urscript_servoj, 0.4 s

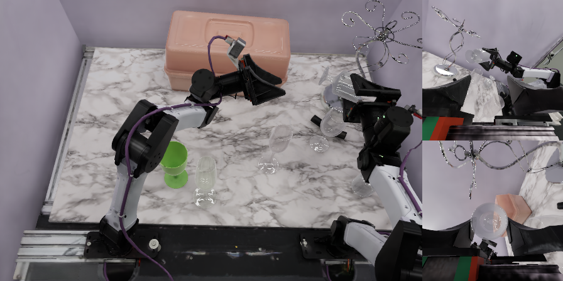R joints -11 59 30 26 -5 85, 372 -327 274, 99 -11 -6, -7 -8 -99, 68. L joints -34 122 78 74 46 -58, 360 -113 296, 8 -93 35, -83 12 54, 91. Camera -170 86 936, 49 -3 -87, 0 -100 3
servoj([-0.2000, 1.0339, 0.5289, 0.4546, -0.0864, 1.4778]) # right
rq_move(64) # right
servoj([-0.6013, 2.1244, 1.3593, 1.2975, 0.8036, -1.0194]) # left
rq_move(1) # left

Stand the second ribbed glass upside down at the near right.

servoj([0.0205, 1.0088, 0.5253, 0.5635, -0.0865, 1.8364]) # right
rq_move(177) # right
servoj([-0.6093, 2.1396, 1.3706, 1.3087, 0.7843, -1.0198]) # left
